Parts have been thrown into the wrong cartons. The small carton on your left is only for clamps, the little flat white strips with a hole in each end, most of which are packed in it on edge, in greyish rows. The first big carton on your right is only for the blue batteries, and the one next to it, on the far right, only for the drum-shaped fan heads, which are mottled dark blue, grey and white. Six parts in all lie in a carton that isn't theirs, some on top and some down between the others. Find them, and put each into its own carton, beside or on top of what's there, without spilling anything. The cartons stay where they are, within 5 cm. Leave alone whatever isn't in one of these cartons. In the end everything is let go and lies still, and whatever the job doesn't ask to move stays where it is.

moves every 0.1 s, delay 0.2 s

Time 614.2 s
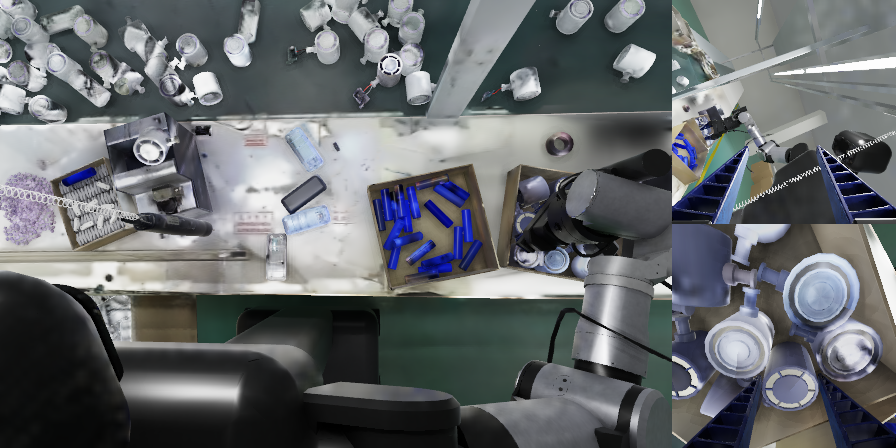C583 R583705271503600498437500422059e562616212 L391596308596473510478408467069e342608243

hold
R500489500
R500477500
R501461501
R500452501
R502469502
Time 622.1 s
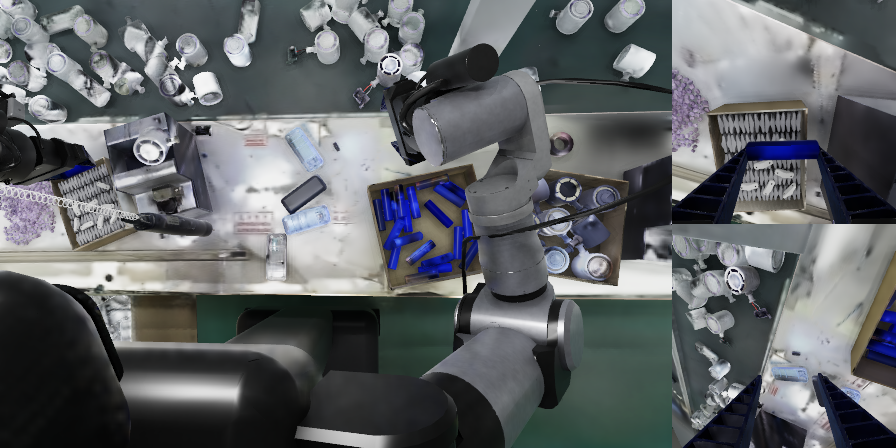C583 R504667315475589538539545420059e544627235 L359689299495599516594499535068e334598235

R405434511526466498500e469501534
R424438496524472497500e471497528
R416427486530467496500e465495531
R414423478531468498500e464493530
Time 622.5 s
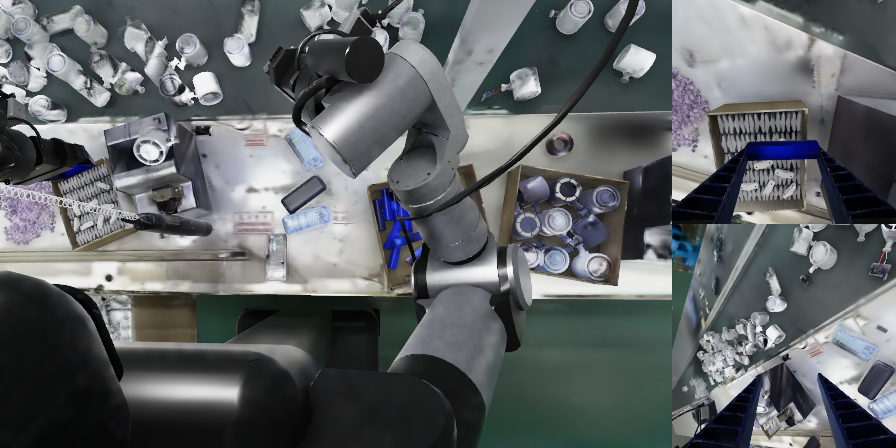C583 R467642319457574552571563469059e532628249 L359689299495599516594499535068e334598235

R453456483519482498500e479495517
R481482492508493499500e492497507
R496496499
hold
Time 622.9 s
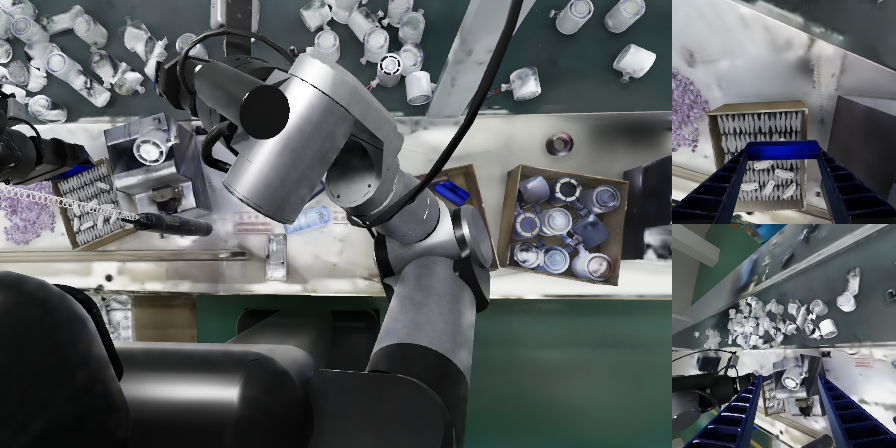C583 R444621313442558557575565511059e522626256 L359689299495599516594499535068e334598235

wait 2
L505486501498498495490
L511472502496496491490
L518460508496495487490
L526457508495494484490
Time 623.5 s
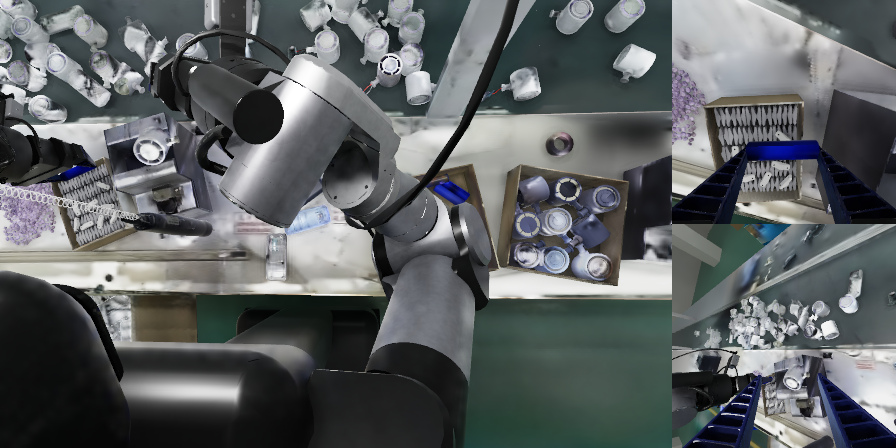C583 R444621313442558557575565511059e522626257 L361683298501599512592494538068e334596236

L533460512494494484490
L539465513494494484490
L545469514494494483490
L546470514494493483490
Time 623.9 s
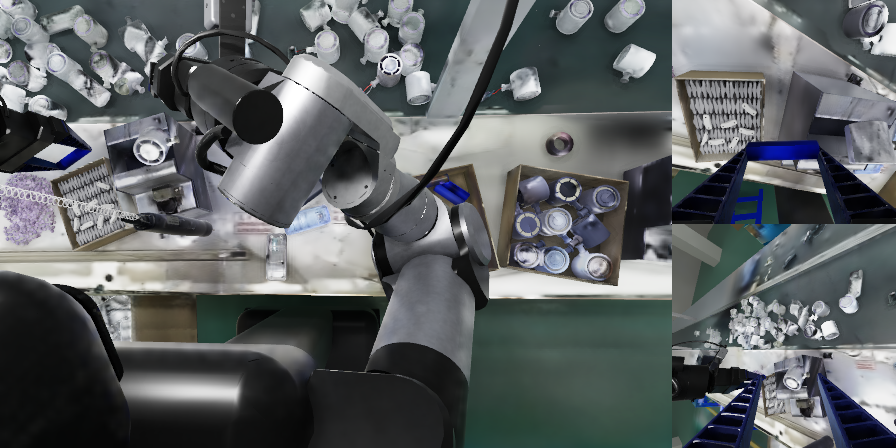C583 R444621313442558557576565511059e522626257 L375668301524597504585477547068e335594241

L547470514494493483490
L547470513494494483490
L547470513494494483490
L547469513494493483490
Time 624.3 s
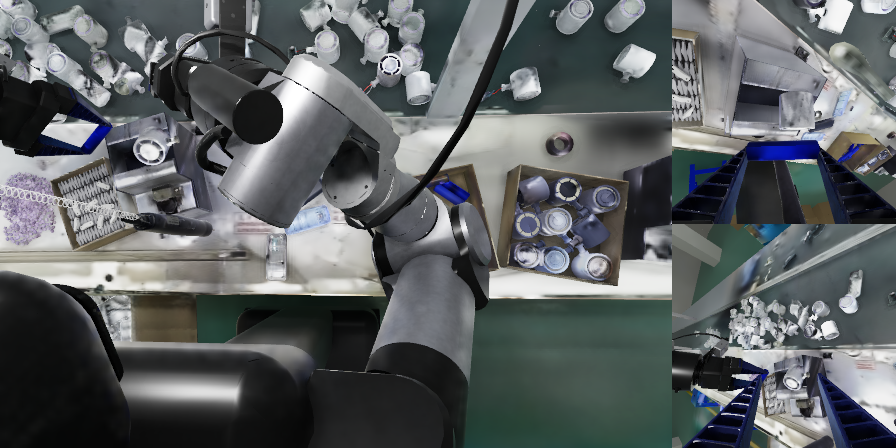C583 R444621313442558557576565511059e522626257 L394656306546589499573463558068e340597248

L547469513494493483490
L548470513494494483490
L548470513493494483490
L548469513493493483490
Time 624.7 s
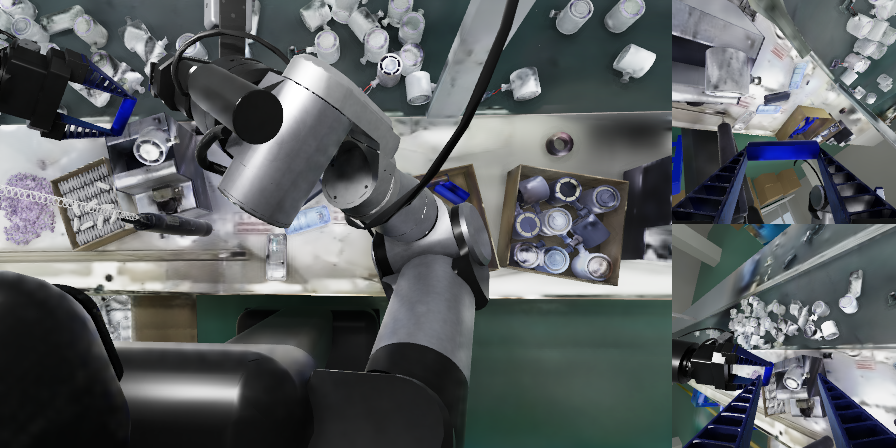C583 R444621313442558557576565511059e522626257 L413644311567574496556453568068e346600255

L547469513494493483490
L547470512494494483490
L539473507495495486490
L532476502497496489490
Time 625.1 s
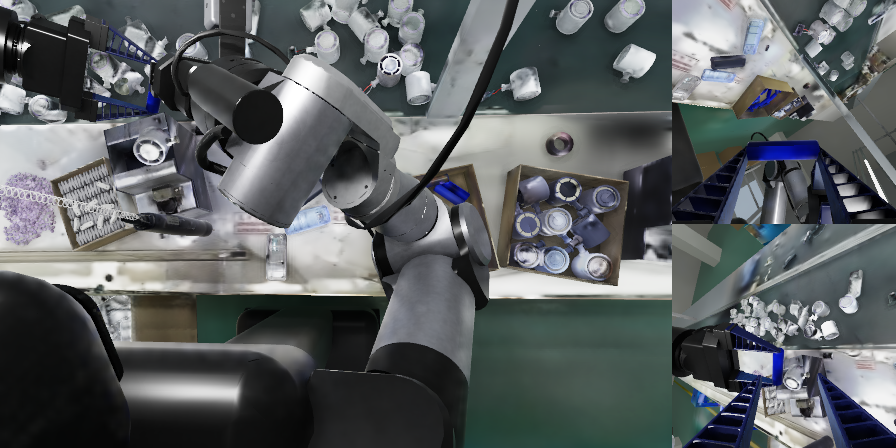C583 R444621313442558557576565511059e522626257 L432632316583556497537449578068e353604259

L525479493499499494490
L521482486
L515486487
L510491491
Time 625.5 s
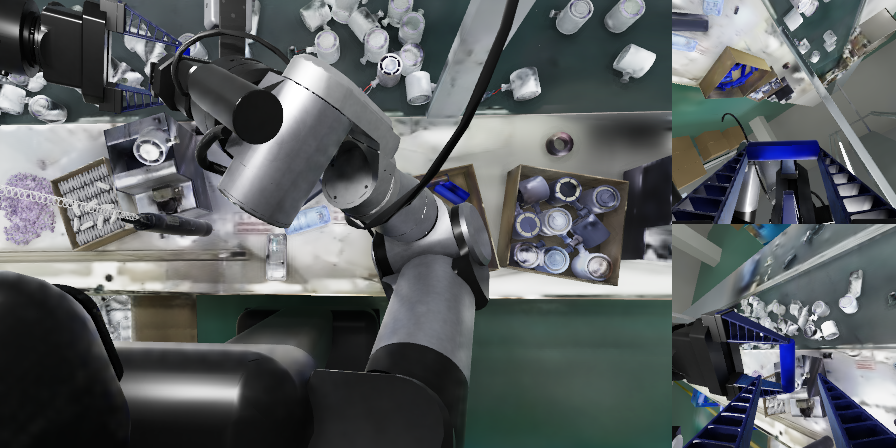C583 R444621313442558557576565511059e522626257 L443623314588548498530448580068e355606260

L504496496
L502498499
hold
hold
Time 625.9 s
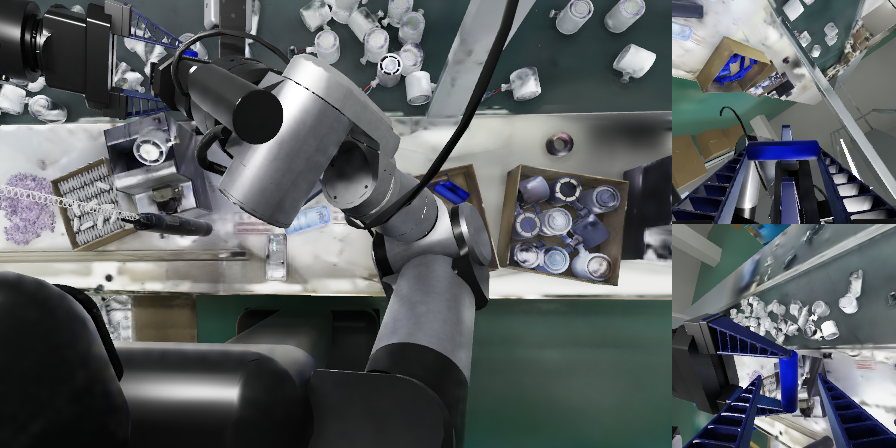C583 R444621313442558557576565511059e522626257 L445621312588548498530448580068e355606260

R498502499
R496504499
R495504498e510496501
R497502498500499501460e511495502
R499501499500499500460
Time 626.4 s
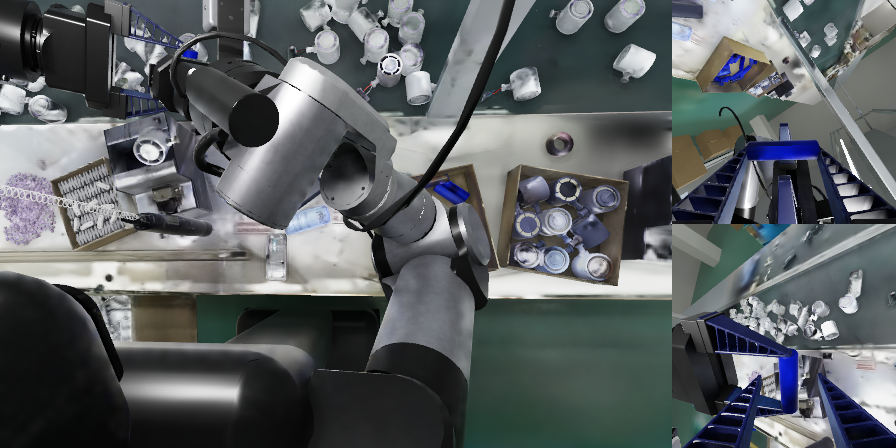C583 R443622313442558557575565511059e523626256 L445621312588548498530448580068e355606260

R500500499500500500460
R500500500500500500474
R499500500500500500482
R499500500500500500482
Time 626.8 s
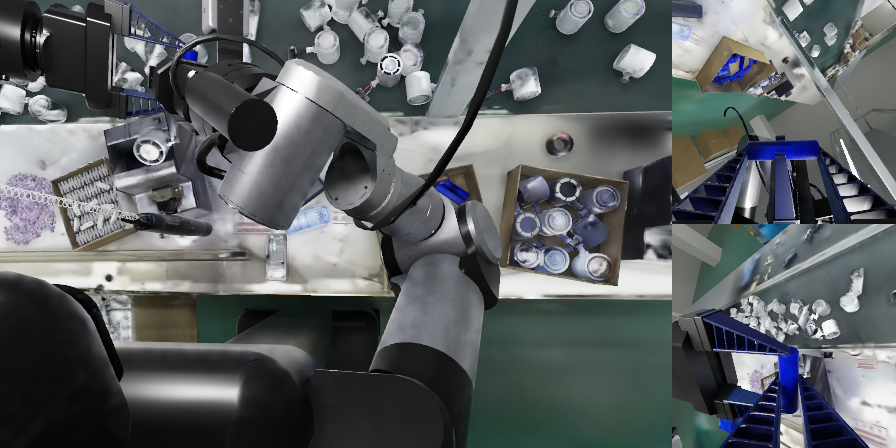C583 R443622313442558557575565511019e525625257 L446621312588548498530448580068e355606260

R499500500500500500482
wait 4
L500500499500500500517
L500500499500500500517
L500500500500500500515
hold
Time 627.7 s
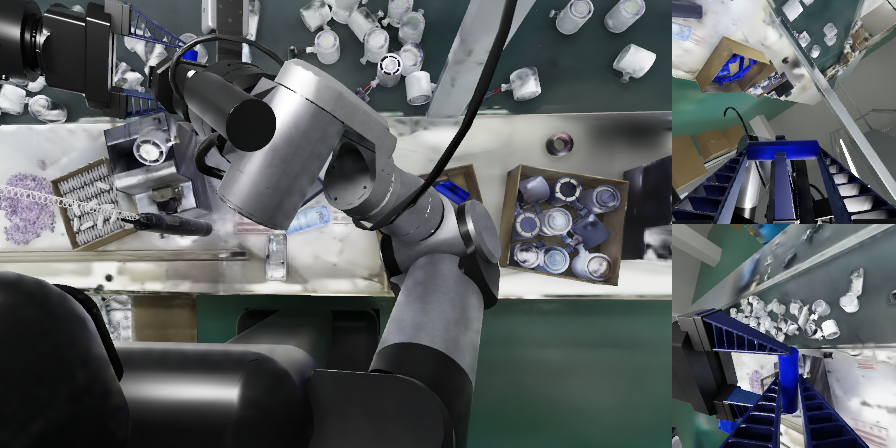C583 R442622312442558557575565512019e524625257 L446621311588547498530448580082e355606260

hold
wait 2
L493494498
L486487496
L479481496500499500520
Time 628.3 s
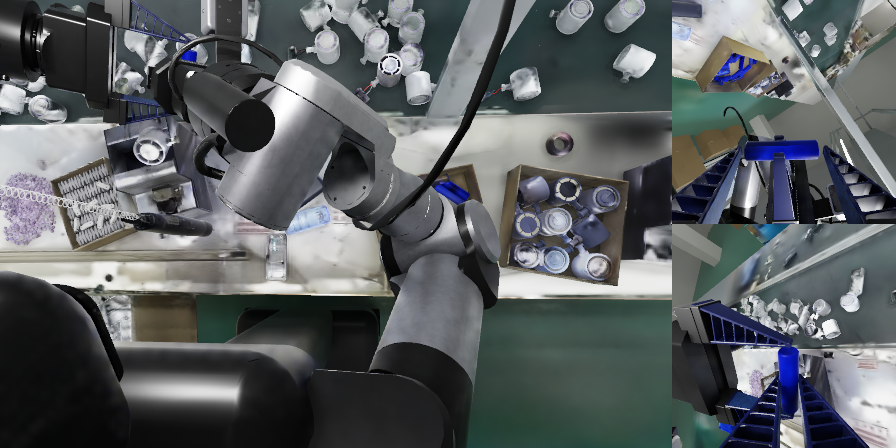C583 R442622312442558557575565511019e524625257 L445621311588548498530448580083e354606259

L476480495500500500520
L485488497500500500512
L495496500
hold
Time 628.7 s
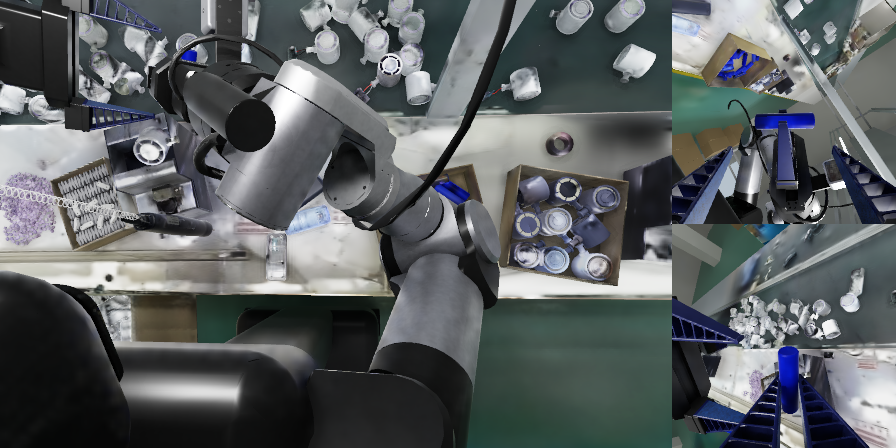C583 R442622313442558557575565511019e524625257 L438614310588548498530448580102e350603258

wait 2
R503504500500499498490e504500499
R511517500500497494490e512499496
R523535499500495488490e523498490
R536554496498493482490e533496485
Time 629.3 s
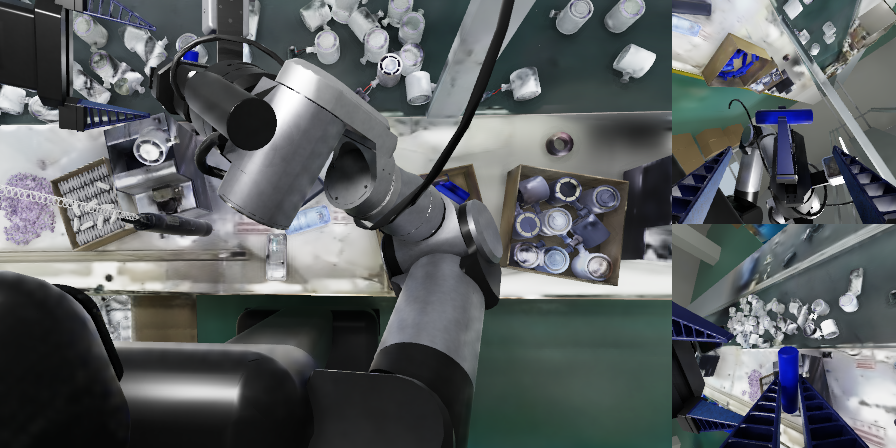C583 R444624313442560556577562513019e528624256 L437614310588548498530448580103e350602257

R549567492497490478490e540492480
R561575486495488476490e545488475
R573580476492487474490e547483472
R582580467489485474490e546477470
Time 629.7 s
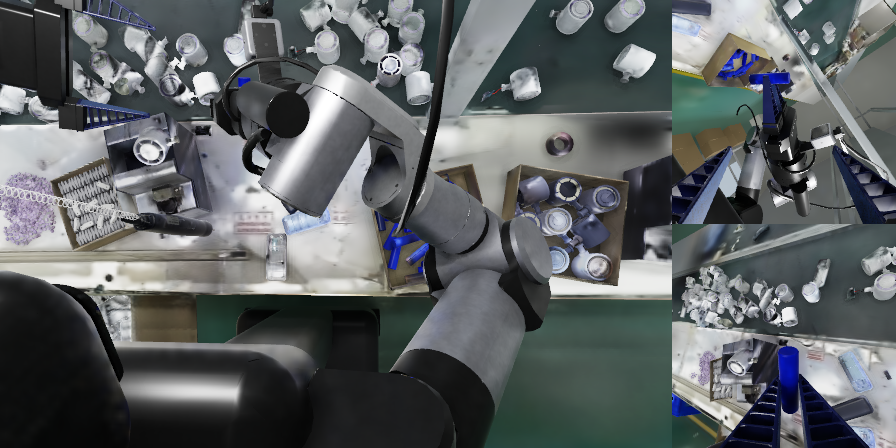C583 R460645311453574549588541523019e540621250 L437614310588548498530448580103e350602257

R590575458487485476490e544472469
R595566451486486478490e540467468
R594555445485487479490e534465471
R590543443484488482490e527464475
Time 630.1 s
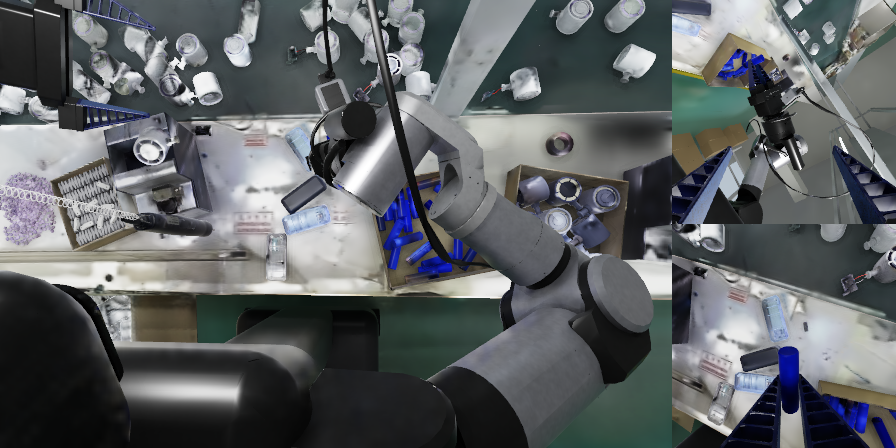C583 R499679295477594526590511541019e560610237 L437614310588548498530448580103e350602257

R580531446485489486490e521466479
R569521453488492488490e516470483
R551513463491494492490e510477488
R530507476494497495490e506487493
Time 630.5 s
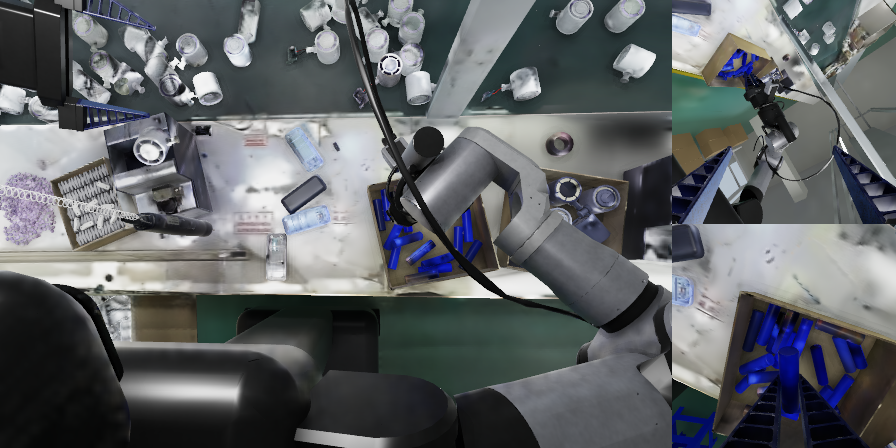C583 R533692275496600505584500554019e569597229 L437614310588548498530448580103e350602257

R512503489497499498490e502495497
R502501496
R501501498
hold
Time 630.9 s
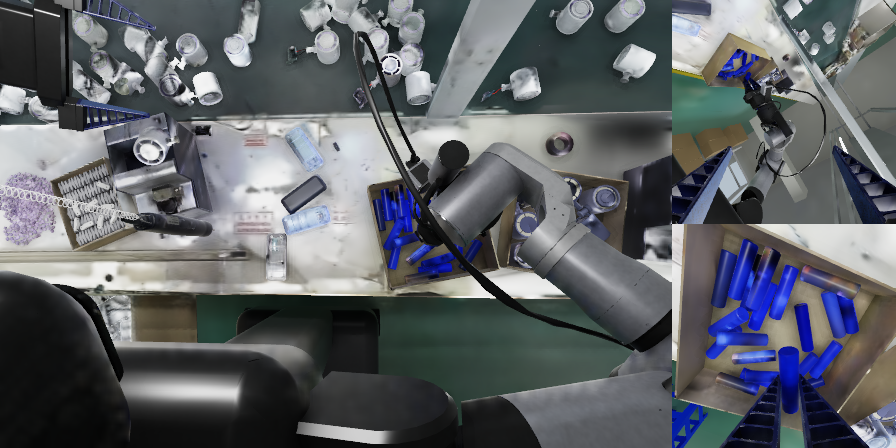C583 R540693269500600500582500557019e571593226 L437614310588548498530448580103e350602257

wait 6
R499512498
R497525496
R497534495
R499536498
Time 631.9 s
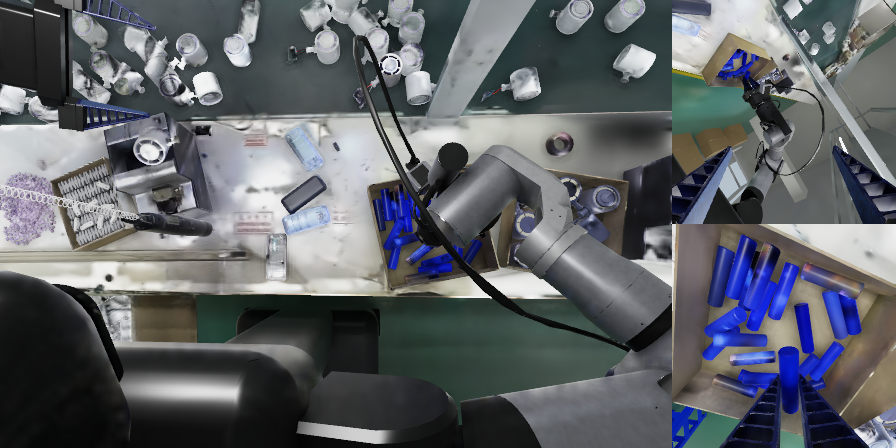C583 R540698268500600500582500557019e570596226 L437614310588548498530448580103e350602257

R501529499
R501522499
R501515500
R500511500
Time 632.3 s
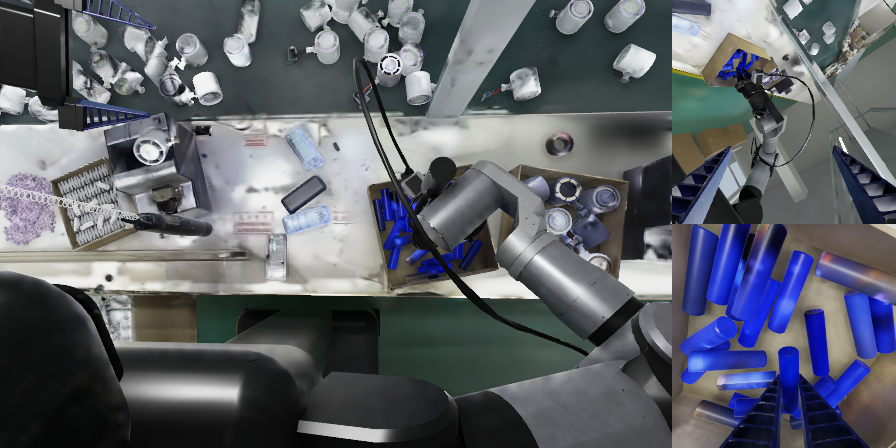C583 R540710268500600500582500557019e568603226 L437614310588548498530448580103e350602257

R500505501500500500514
R499502501500500500508
R499500502501500500506
hold
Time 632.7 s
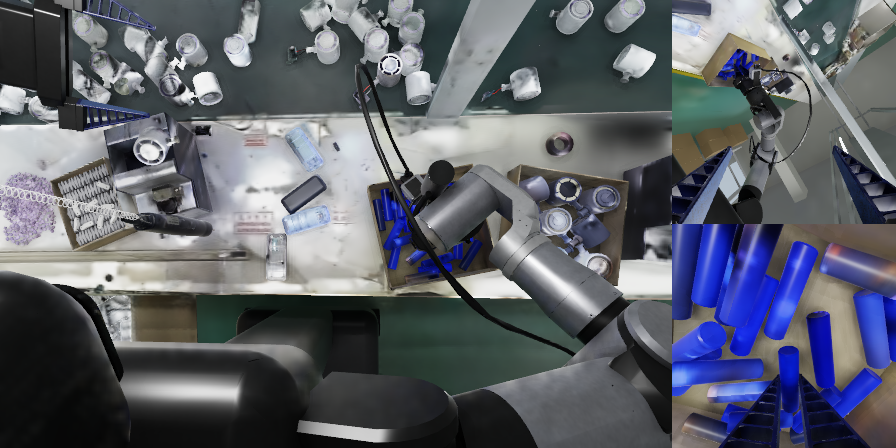C583 R540713267500600499582500557027e567605226 L437614310588548498530448580103e350602257

hold
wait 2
R500485501
R500470500
R500454501
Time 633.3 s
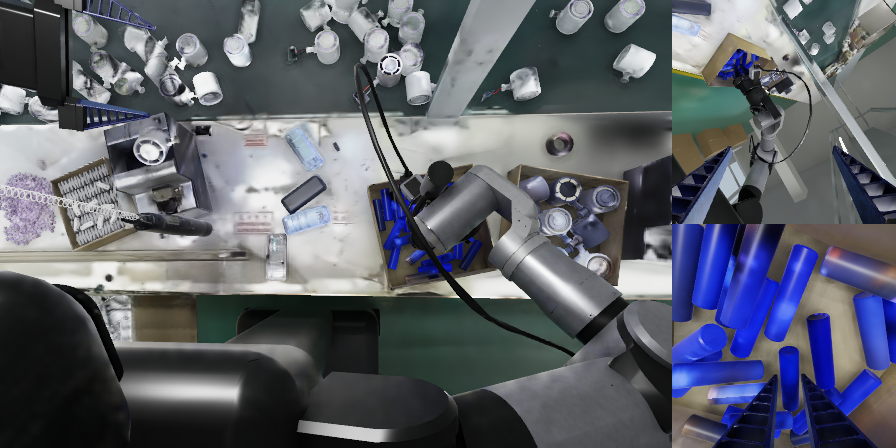C583 R540711267500600499582500557026e568603226 L437614310588548498530448580103e350602257

R499446500
R499442502500499500540
R498442502500499500540
R499465504501500500540
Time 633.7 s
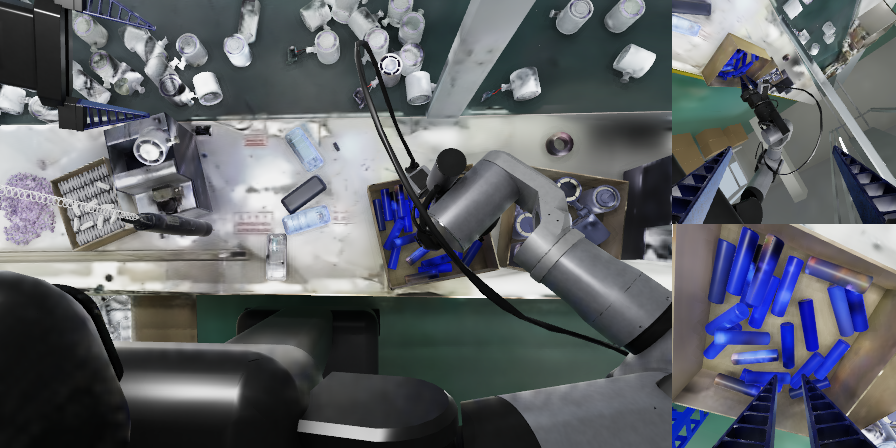C583 R540690267500600499583501556039e572591226 L437614310588548498530448580103e350602257

R499489503501500500540
R499500499500500500532
R499500499500500500517
R500500500
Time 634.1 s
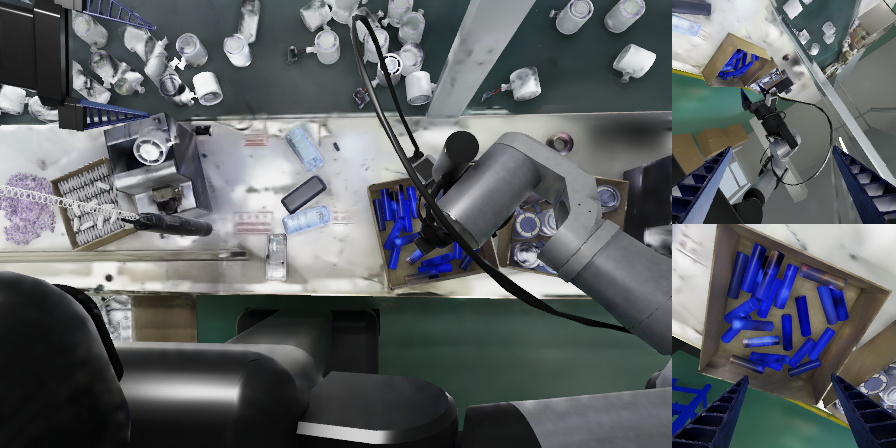C583 R539682268500600500582500557099e573583226 L437614310588548498530448580103e350602257

hold
hold
hold
hold
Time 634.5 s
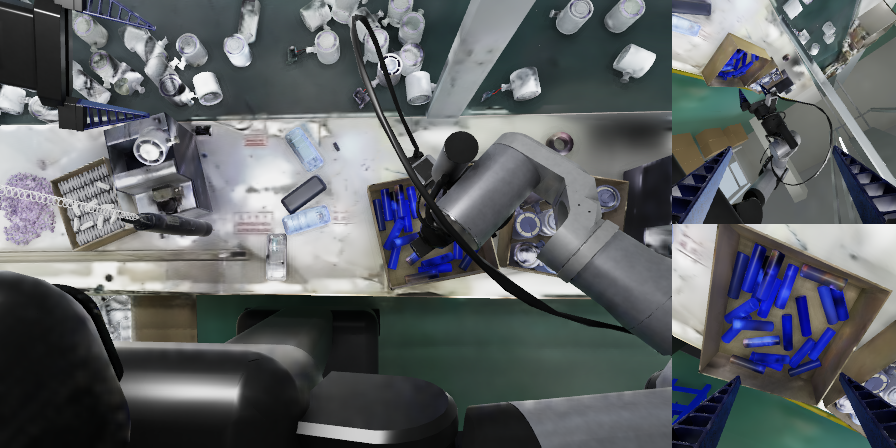C583 R539682268500600499583500556103e573583226 L437614310588548498530448580103e350602257

hold
hold
hold
hold
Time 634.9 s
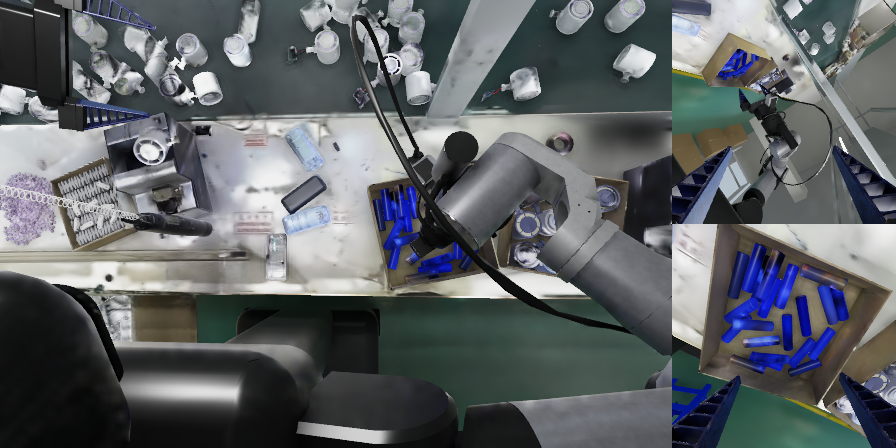C583 R539682268500600499582500557103e573583226 L437614310588548498530448580103e350602257

hold
hold
hold
hold
